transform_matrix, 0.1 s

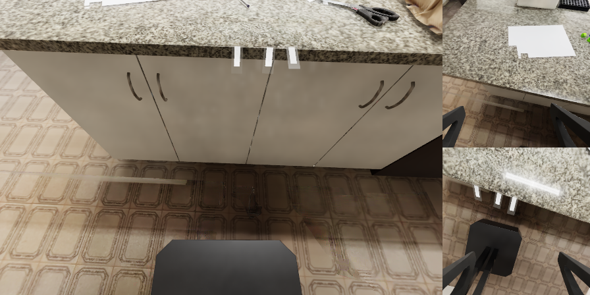R 538 -150 191, 24 7 -97, 26 -97 0, 99. L 539 358 214, 75 16 -64, 20 -98 -1, 99. Base. Camera 220 27 258, 50 0 -87, 1 -100 1
right matrix: 0.936 0.258 0.241 0.538 0.249 -0.966 0.067 -0.150 0.250 -0.003 -0.968 0.191; gripper: 0.099
left matrix: 0.629 0.201 0.751 0.539 0.124 -0.979 0.158 0.358 0.767 -0.006 -0.641 0.214; gripper: 0.099
base: 0.000 0.000 0.000

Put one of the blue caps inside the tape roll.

right matrix: 0.936 0.258 0.242 0.538 0.249 -0.966 0.067 -0.150 0.251 -0.002 -0.968 0.191
left matrix: 0.629 0.200 0.751 0.539 0.123 -0.980 0.157 0.358 0.767 -0.006 -0.641 0.214
base: 0.010 0.001 0.000
